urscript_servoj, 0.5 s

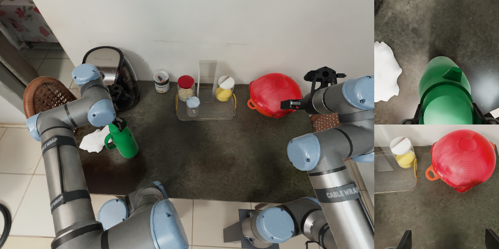R joints -72 -53 -112 -77 82 15, 375 -360 427, 50 1 -87, 1 -100 0, 88. L joints -60 -66 -115 -89 90 58, 345 348 284, 0 1 -100, -47 -88 0, 59. Camera -88 18 1035, 52 3 -85, 5 -100 0
servoj([-1.2584, -0.9256, -1.9504, -1.3394, 1.4236, 0.2670]) # right
rq_move(0) # right
servoj([-1.0421, -1.1586, -1.9991, -1.5567, 1.5764, 1.0118]) # left
rq_move(83) # left

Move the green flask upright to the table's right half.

servoj([-1.2690, -1.3038, -1.8617, -1.5435, 1.5732, 0.5794]) # left
rq_move(200) # left
